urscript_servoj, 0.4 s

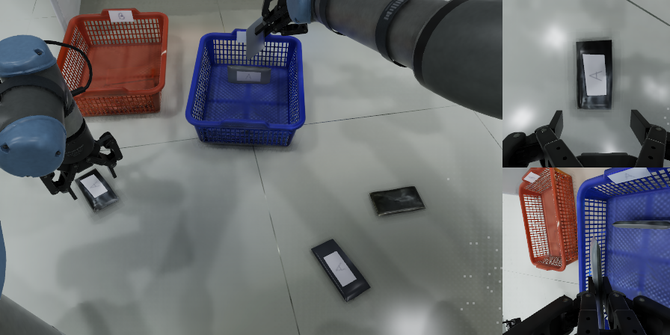R joints -74 -128 -72 -51 132 26, 745 -44 210, 4 70 -71, -4 -71 -70, 10. L joints -73 -91 -129 -50 90 -22, 425 297 72, 0 0 -100, 62 -79 0, 78. Camera 0 -3 703, 60 -2 -80, -1 -100 2
servoj([-1.2926, -2.2382, -1.2512, -0.8975, 2.3019, 0.4478]) # right
rq_move(225) # right
servoj([-1.2767, -1.5829, -2.2531, -0.8801, 1.5752, -0.3821]) # left
rq_move(28) # left

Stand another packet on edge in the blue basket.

servoj([-1.2646, -2.2227, -1.2770, -0.8430, 2.1964, 0.6656]) # right
rq_move(255) # right
servoj([-1.2771, -1.6166, -2.2673, -0.8332, 1.5748, -0.3837]) # left
rq_move(29) # left
